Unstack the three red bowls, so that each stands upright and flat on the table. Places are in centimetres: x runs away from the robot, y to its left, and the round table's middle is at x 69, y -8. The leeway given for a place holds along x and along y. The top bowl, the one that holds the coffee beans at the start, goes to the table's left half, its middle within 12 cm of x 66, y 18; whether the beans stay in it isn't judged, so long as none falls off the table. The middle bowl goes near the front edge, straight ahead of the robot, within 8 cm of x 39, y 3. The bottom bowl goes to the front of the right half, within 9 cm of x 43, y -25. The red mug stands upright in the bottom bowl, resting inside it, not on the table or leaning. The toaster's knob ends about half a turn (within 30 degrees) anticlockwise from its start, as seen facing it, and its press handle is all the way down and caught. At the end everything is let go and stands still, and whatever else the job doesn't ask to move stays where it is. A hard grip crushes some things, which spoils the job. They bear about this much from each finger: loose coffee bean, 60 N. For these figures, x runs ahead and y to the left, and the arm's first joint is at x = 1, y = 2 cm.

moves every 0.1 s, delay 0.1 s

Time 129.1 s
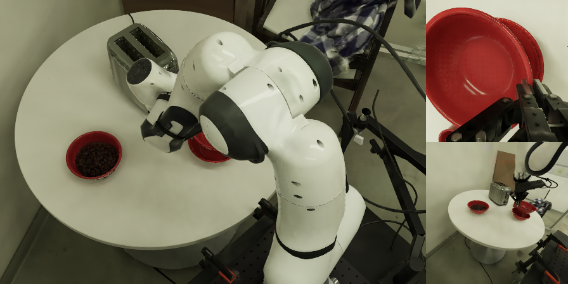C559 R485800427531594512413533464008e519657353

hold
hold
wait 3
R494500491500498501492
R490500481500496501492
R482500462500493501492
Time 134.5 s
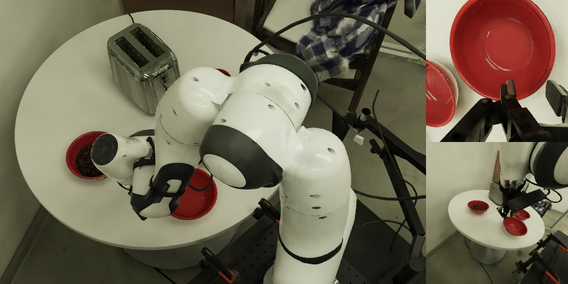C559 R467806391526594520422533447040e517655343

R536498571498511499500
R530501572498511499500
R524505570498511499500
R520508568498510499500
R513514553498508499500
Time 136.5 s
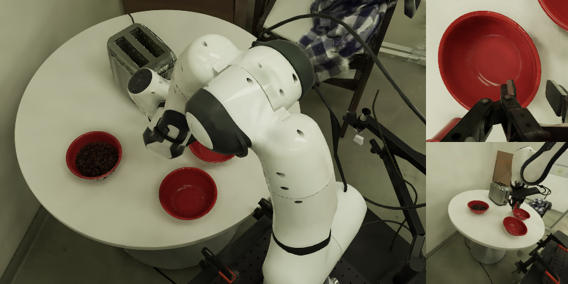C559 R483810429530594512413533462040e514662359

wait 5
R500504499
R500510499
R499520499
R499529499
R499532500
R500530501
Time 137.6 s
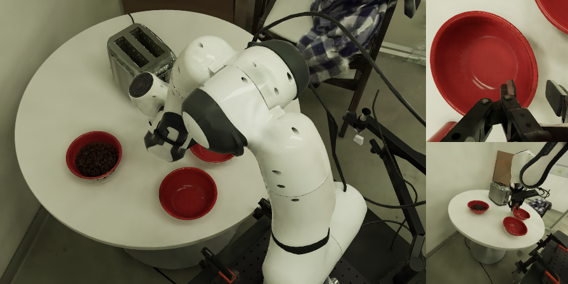C559 R483814428530595512414532461040e512664360

R499523502
R499517503
R499510503502502500460
R499506503502502500460
R500503503502502500463
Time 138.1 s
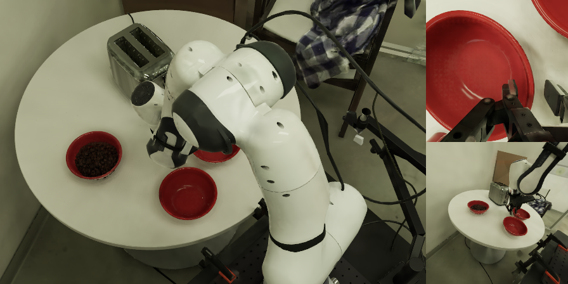C559 R483822428530595511414532461032e508668363

R500501503502502499472
R501501502502502499481
R501501502502502499491
R501496502501501499491
R501490501501500499491
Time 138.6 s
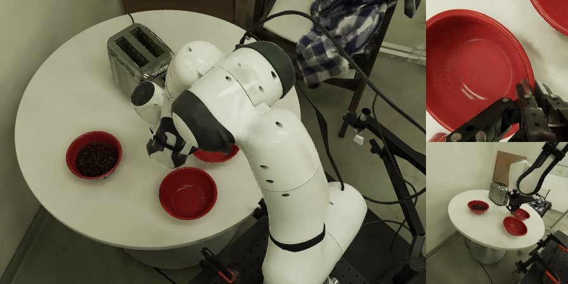C559 R483822428529595511413532462009e508668363

R502478501
R502466500
R503452499
R504443498
R505445495
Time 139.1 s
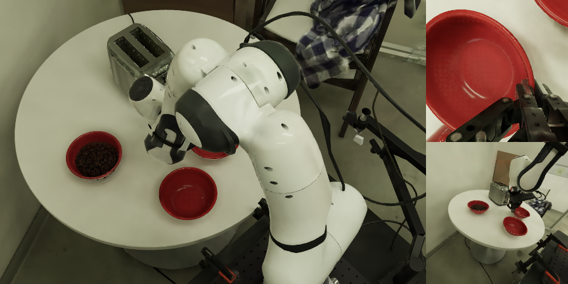C559 R481816430529595513412532464008e510666362

R506451492
R507466488498498498491
R507479486497498499491
R507488485497498499491
R507492486497498498491
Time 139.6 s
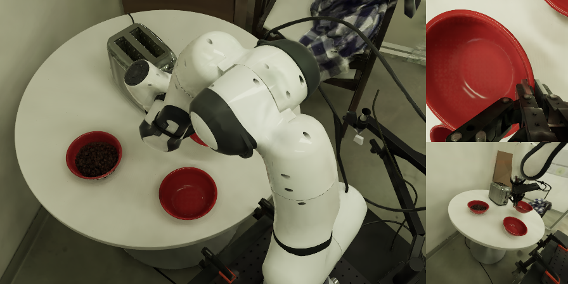C559 R481804432529595514412532465008e516660357

R506492487497499498491
R506491488498499499491
R504491490
R503493492
R501495495
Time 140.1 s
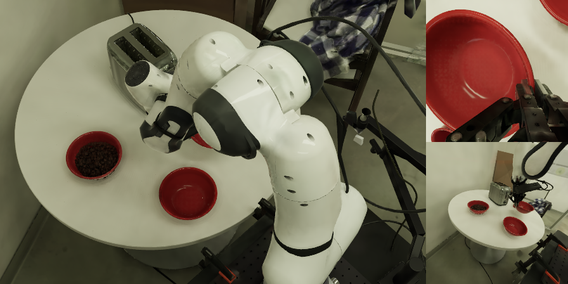C559 R483803429530594513413533463008e517659356

R500498497
hold
R500502501
R500502502
R500502503
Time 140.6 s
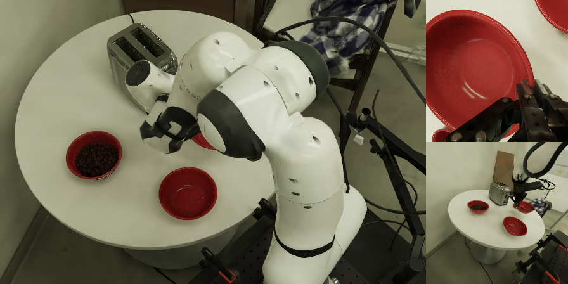C559 R483802428530595512413532463008e518658355

R500502503
R500502503
R500502503
R500502503
R499502503
R499502503
R508502508500502500491
R517501513500504500491
R536501524500508500491
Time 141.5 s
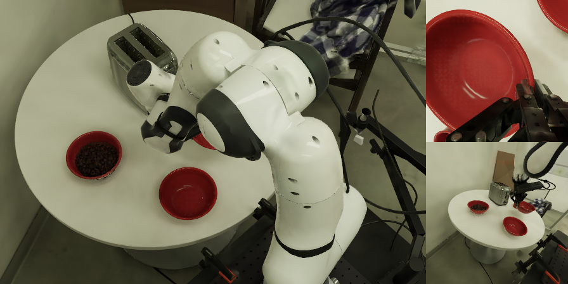C559 R484802428531595512413533464008e519658355

R551500532500511500491
R562503539500513500491
R566506542500514501491
R555520537500512501491
R543534531501509502491
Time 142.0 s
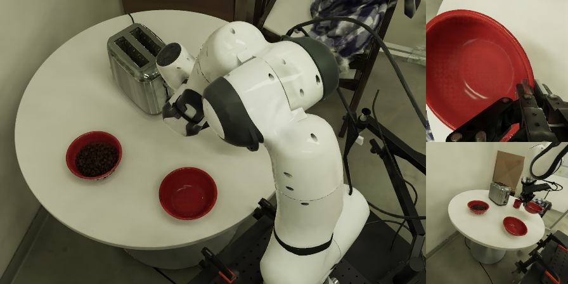C559 R505803439533594506409534478008e521659359

R523543521501505501491
R508547513
R499543508
R495536507
R494527507
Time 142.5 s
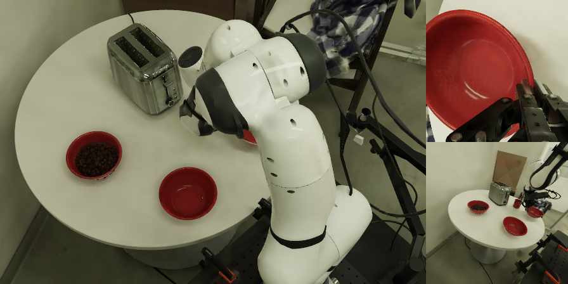C559 R514816444534594504408534482008e518666368

R494520507
R494512506502502502491
R494507505502502502491
R494504504501502502491
R494503503501501502491
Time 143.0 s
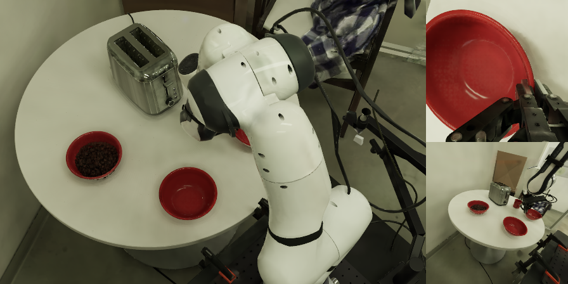C559 R514821445534594504408534482008e515670371

R494503503
R495503502
R496503502
R498503502
R499502502
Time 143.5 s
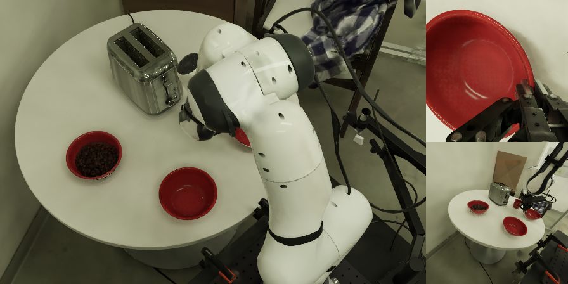C559 R513821445533594505407534483008e515670372

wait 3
R500502499
R500502499
R500502499
R500502499
hold
hold
R500501499500500500532
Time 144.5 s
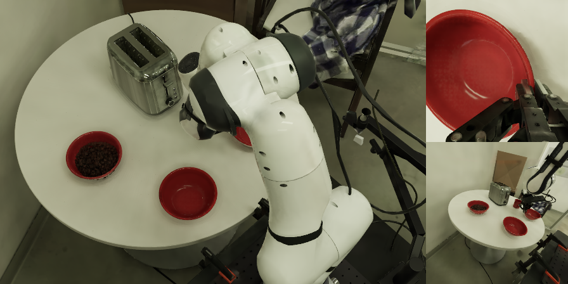C559 R513821446533594505407533484008e515670372

R500500499500500500532
R500500499500500500531
R502497499500500500522
R503484501500501500513
R503472501
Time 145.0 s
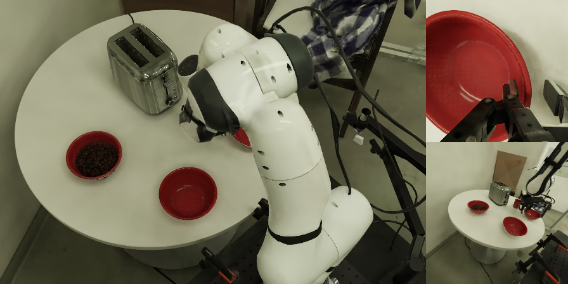C559 R512823445532595505407532483038e515670373

R500451506500500501500
R498432509499498502500
R488434526496493506500
R478444542494489511500
R470460555492486515500
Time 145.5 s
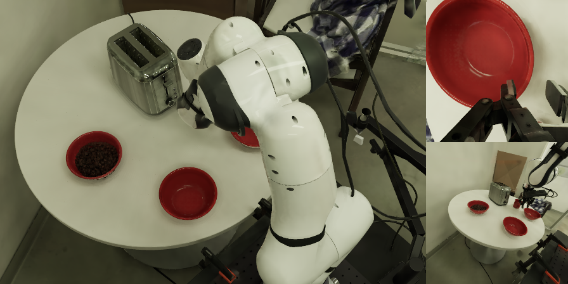C559 R509810452528596507406529480040e520666370

R466475563491485516500
R465486563491484516500
R462494563491484516500
R467504550492487512500
R473512539493489509500
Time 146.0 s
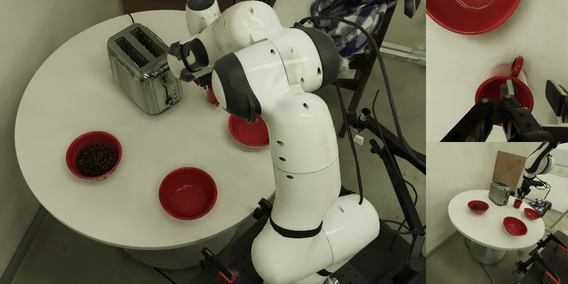C559 R498801474507600505407508463040e525669377

R481514522494493506500
R486513510495495504500
R490506503496497502500
R492499500497497502500
R493495499497498502500
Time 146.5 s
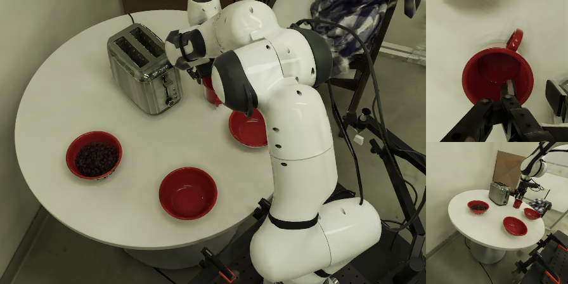C559 R493807481502600502409502458040e525678385

R493493498497498502500
R494493498497498501500
R495493497497498501500
R496494498497498501500
R497496498
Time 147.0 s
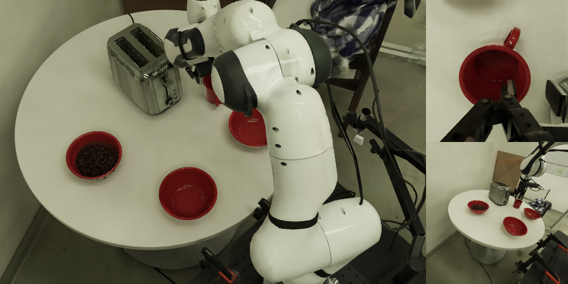C559 R492806482501600501410501457040e525678385

R498498498
hold
hold
hold
R501506500
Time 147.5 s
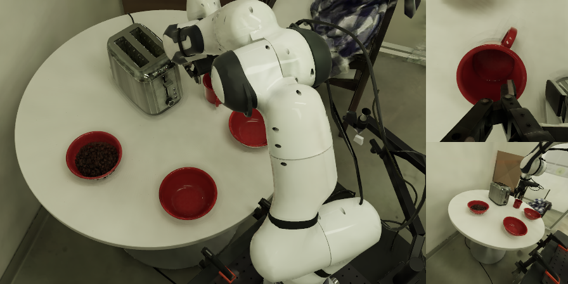C559 R492805481500600499410499455040e525678385

R502511502
R503521503
R503529505
R502531507
R502530509
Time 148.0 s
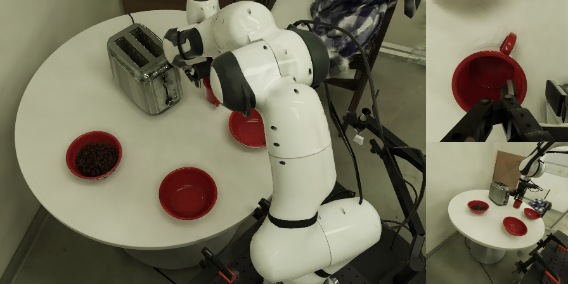C559 R492810480501600497411499455040e524680387

R502524510503500500500
R501517510503500500500
R501510510503500501460
R502506509503500501460
R502503509504501501463
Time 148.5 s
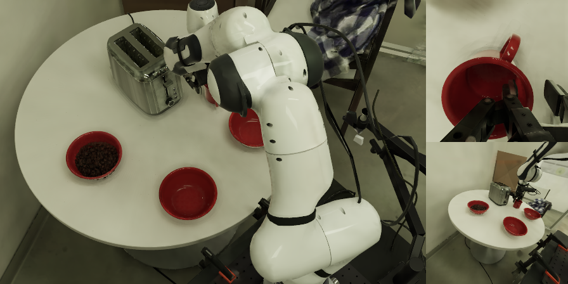C559 R492817480501600496411499455032e523685389

R502502508504501500472
R502502508503501500482
R503502507503501500491
R503498504502501500495
R502493503502500500495
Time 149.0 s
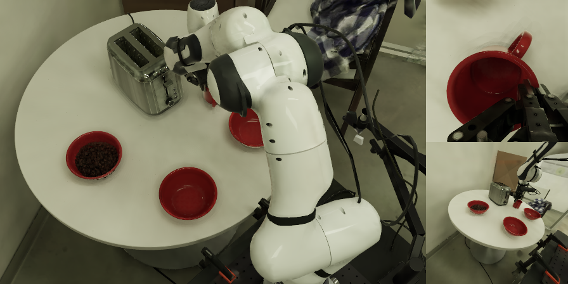C559 R492817482500600498410499455005e523685389

R502480501501500500495
R501468500
R501454499
R502443497
R503446493
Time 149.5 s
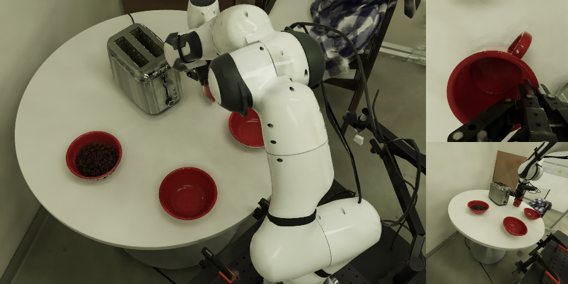C559 R491812484500600501410500456005e524683388

R504452491
R504468489
R505481488
R505490488
R505493488
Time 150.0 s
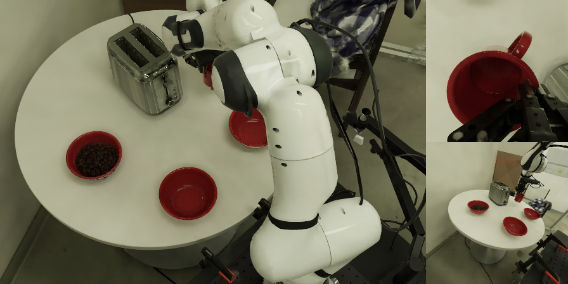C559 R491800485499600501410500456005e525677384

R505493490
R503492492
R502494495
R501496498
hold
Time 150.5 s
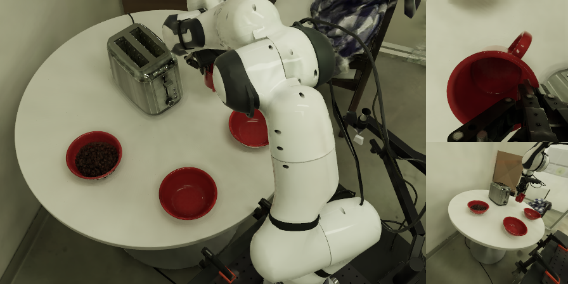C559 R492798482500600499410499456005e526675383

hold
R500502502
R500502502
R500502502
R500502503
R501502503
R501502503
R500502502
R500502502
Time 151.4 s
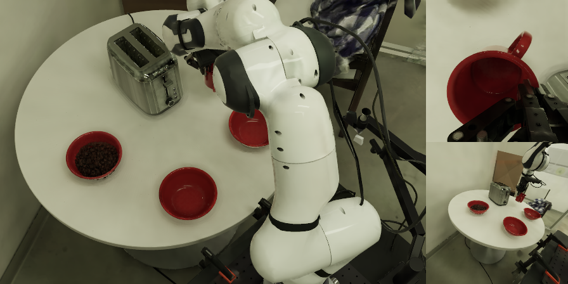C559 R492797482500600499410500455005e526675383

R499502502
R499502502
R499501502
R499500503
R499500503
R499500503
R506499493501503500495
R514499484501506500495
R529499465501510500495
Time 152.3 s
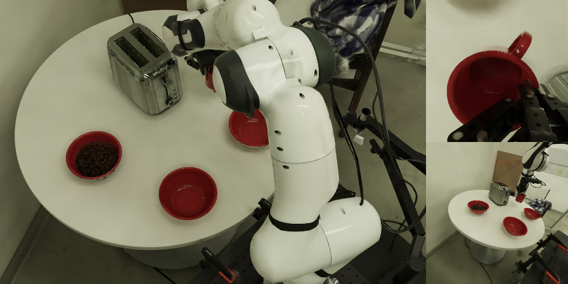C559 R493798481501600499410500456005e526674382

R541497447500514500495
R549493431500517501495
R552489423500518501495
R550487420501518502495
R547487420501518503495
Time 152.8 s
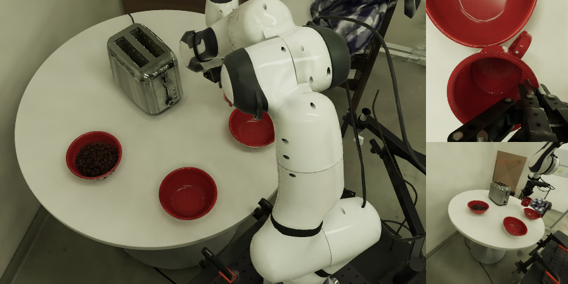C559 R508800468503600499405502470005e530667375

R537493432501515503495
R528499443501513503495
R516503461501509503495
R507506474501506503495
R502504484501505503495
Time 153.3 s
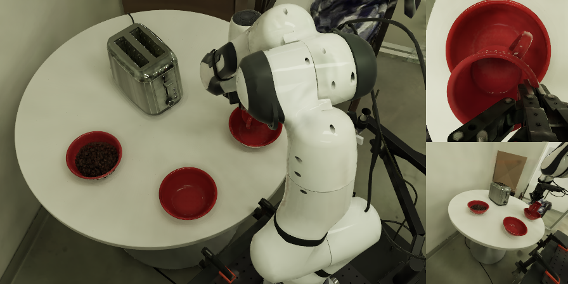C559 R520800451502600499402502482005e535658365

R500501489501504503495
R500499491501504503495
R500498491501504503495
R500498491500504503495
R500498491500504502495
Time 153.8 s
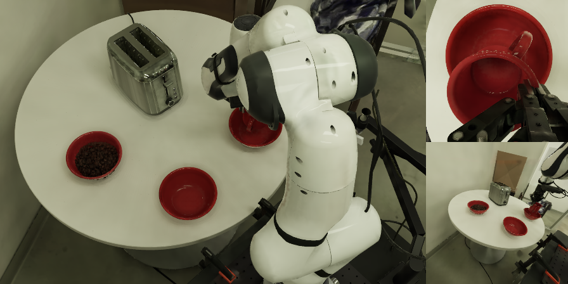C559 R521801450502600499401502483005e536658364

R500497492500503502495
R499496494
R499496496
R498497498
R498499499
